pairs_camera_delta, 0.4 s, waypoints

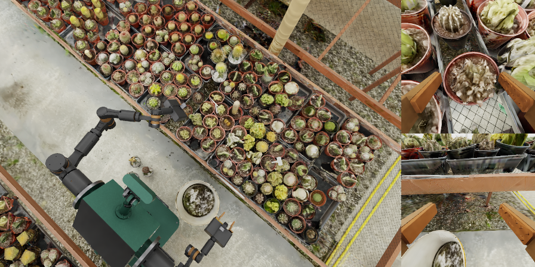R 167 515 1395, 62 -59 52, 74 66 -14, 72. L -100 -157 1500, 52 -14 84, 54 81 -21, 68. Camera 2204, 0 -24 -97

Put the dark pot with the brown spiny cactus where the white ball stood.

R: position x=+0 y=+0 z=+0 rotation rx=+0.1 ry=+0.0 rz=-0.1 grip=-1 | L: position x=-40 y=-26 z=-66 rotation rx=+0.0 ry=+0.4 rz=-0.2 grip=+4
